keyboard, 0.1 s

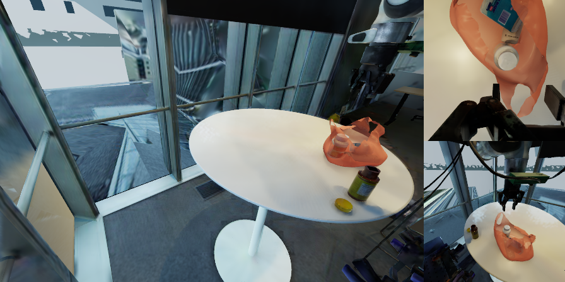R 507 154 579, 1 100 -1, -2 -1 -100, 56. Camera 392, 1 49 87, 100 -2 0

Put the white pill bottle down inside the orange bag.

esc
